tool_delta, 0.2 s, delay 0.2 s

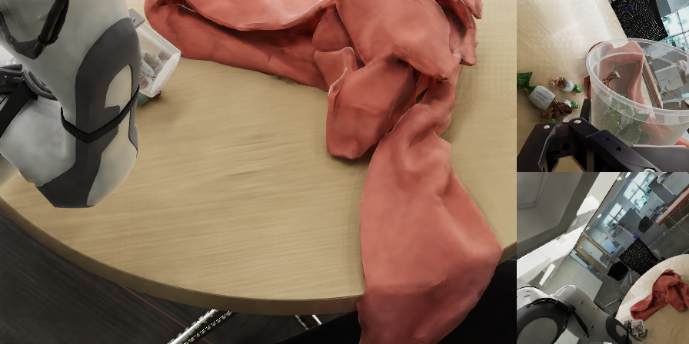R -157 669 794, 39 26 89, 50 -87 3, 83. Camera 768, 1 75 66, 100 -1 0

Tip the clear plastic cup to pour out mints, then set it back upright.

R501501501500500501501
